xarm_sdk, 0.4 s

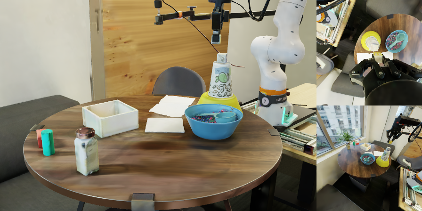R 460 41 265, 5 0 -100, 83 55 4, 30. Camera 1388 808 431, -62 -71 -32, -75 66 0
arm.set_servo_cartesian([459.8, 40.6, 265.3, 177.5, 1.8, 123.6])
arm.set_gripper_position(286)

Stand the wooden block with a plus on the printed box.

arm.set_servo_cartesian([449.1, 55.9, 258.5, 180.2, -0.1, 120.6])
arm.set_gripper_position(0)
